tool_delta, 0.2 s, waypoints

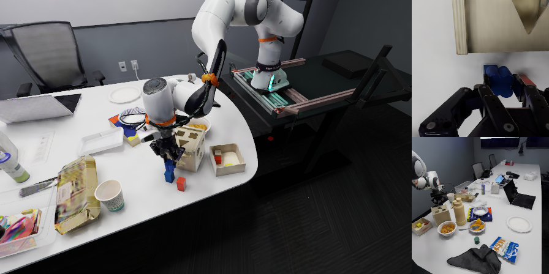R -140 627 526, 1 100 3, 95 0 -31, 36. Camera 732, 0 68 73, 100 0 0

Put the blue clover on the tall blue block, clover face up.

R488496506501497499464
